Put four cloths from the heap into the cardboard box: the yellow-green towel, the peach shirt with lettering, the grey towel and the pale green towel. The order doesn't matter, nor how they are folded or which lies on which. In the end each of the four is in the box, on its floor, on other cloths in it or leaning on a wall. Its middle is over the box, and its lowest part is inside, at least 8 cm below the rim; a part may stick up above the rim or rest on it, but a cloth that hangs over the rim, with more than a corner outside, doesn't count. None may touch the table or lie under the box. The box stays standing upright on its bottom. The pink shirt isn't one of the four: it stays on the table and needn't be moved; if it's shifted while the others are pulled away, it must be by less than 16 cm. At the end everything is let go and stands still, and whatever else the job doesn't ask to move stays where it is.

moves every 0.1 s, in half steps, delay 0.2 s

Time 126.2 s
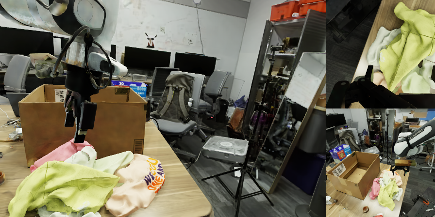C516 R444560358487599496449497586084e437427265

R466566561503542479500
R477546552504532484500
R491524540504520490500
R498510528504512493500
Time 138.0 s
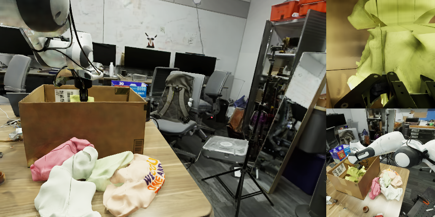C516 R413576460495598518464481592021e431482333

R494556516504502493540
R492552509503502494540
R492550503501502493540
R492540506503502494540
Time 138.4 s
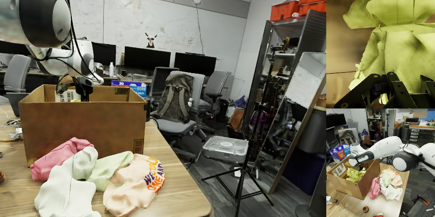C516 R413580463495598519465480591029e430487334

R493528510504502493540
R493522510504502493537
R493518510505502494529
R496514510504502496520
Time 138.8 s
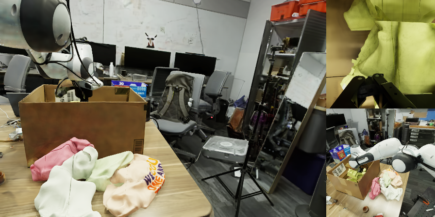C516 R412584462496598519465481592067e429489335

R502508507503502497512
R504502504
R506498503
R503498500
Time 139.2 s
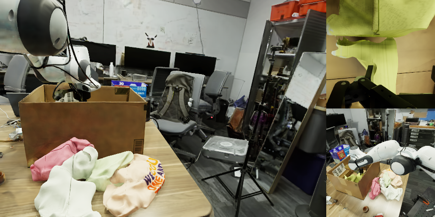C516 R411586463498598520465480592084e428491335

hold
hold
hold
hold
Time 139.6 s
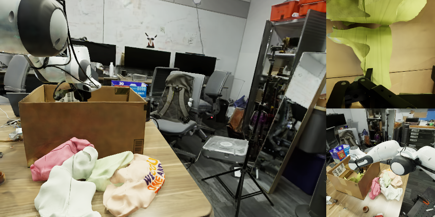C516 R412586464498598521465480592084e428491335

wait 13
R501474496
R504452493
R506402484
R509362476
R510328463
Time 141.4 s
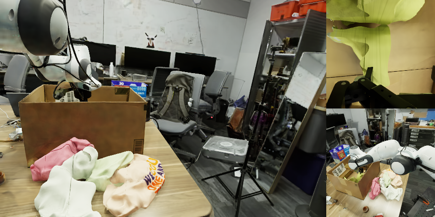C516 R412582464498598522465479591084e428487334

R512312451494498500500
R524314430492498500500
R536324413492498500500
R561360385486486501500
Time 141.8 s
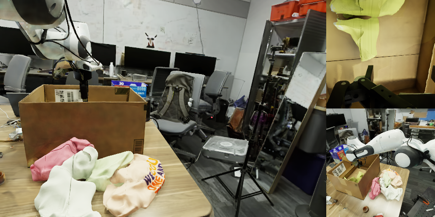C516 R414555463499597524465477591084e430473329

R581390360480472498500
R601434338474462498500
R609464326474458498500
R612488321474458498500
